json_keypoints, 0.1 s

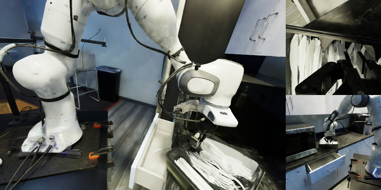R 536 -252 74, -3 -1 -100, 90 44 -3, 18. Camera 190 -509 431, 31 87 -39, 95 -28 12
{"arm": {"points": [539.7, -250.7, 193.8, 518.9, -260.7, 74.5, 553.3, -244.0, 73.2]}}

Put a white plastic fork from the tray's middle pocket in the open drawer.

{"arm": {"points": [540.5, -253.2, 182.0, 523.7, -261.4, 62.0, 557.8, -244.6, 62.1]}}
